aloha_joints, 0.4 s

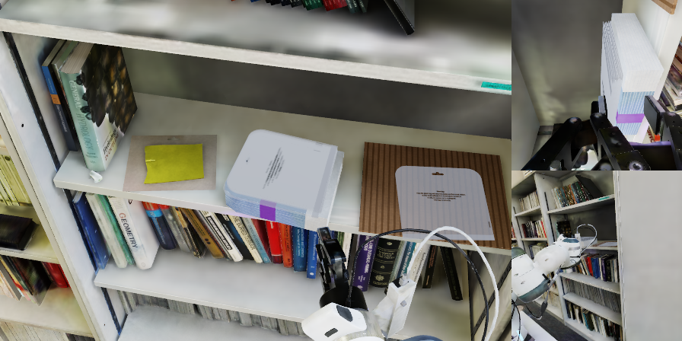R joints 76 -72 -76 -127 -154 170 -2, 623 -58 497, 97 25 -3, -2 -2 -100, 39. Camera -5 -4 1354, 68 7 -73, 9 -100 -1
[1.323, -1.263, -1.330, -2.214, -2.694, 2.972, -0.041, 0.47]

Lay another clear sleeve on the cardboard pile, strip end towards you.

[1.455, -1.290, -1.390, -2.061, -2.610, 3.103, -0.172, 0.40]
